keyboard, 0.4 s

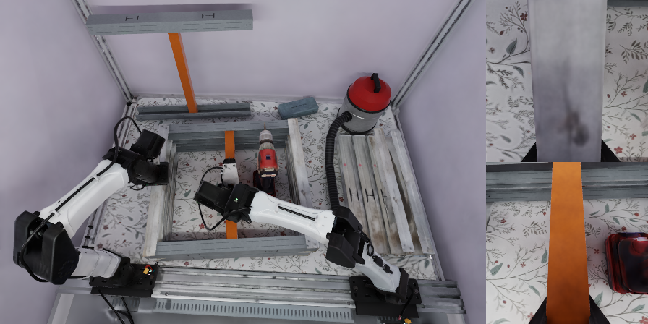R -46 827 368, -6 75 66, 100 2 6, 30. L -275 825 403, 3 96 29, 100 -5 4, 34. Camera 955, -1 87 49, 100 1 0

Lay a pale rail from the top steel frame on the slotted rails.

R> a1 s2 x20 L> a3 r1 s5 k1 j14 x24
